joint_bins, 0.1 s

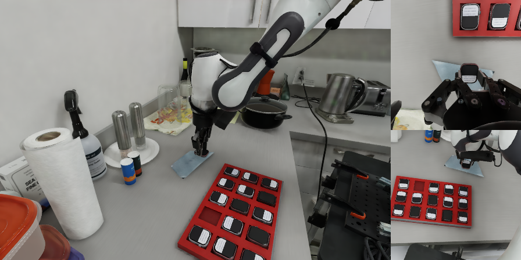R joints 5 37 11 -108 -15 145 13, 609 175 75, 2 0 -100, -24 97 -1, 40. Camera 248 645 483, 56 -67 -48, -76 -65 2

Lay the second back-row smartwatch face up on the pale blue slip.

126 133 127 134 128 127 125 0
